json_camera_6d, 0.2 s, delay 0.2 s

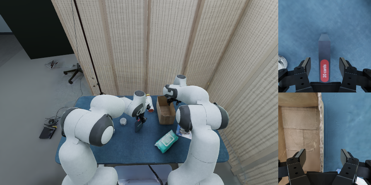R 315 110 1208, 0 70 71, 100 -4 4, 60. L 4 235 1098, 0 70 71, 74 48 -47, 50. Camera 1085, 0 -70 -72
{"right": {"position": [0.315, 0.110, 1.208], "rotation": [-0.062, -0.713, 0.699, 0.998, -0.043, 0.044], "gripper": 0.060}, "left": {"position": [0.004, 0.235, 1.098], "rotation": [0.671, -0.529, 0.520, 0.741, 0.477, -0.472], "gripper": 0.050}}

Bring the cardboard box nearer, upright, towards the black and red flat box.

{"right": {"position": [0.316, 0.110, 1.208], "rotation": [-0.062, -0.713, 0.699, 0.998, -0.043, 0.044], "gripper": 0.020}, "left": {"position": [0.004, 0.235, 1.098], "rotation": [0.671, -0.529, 0.519, 0.741, 0.477, -0.472], "gripper": 0.010}}
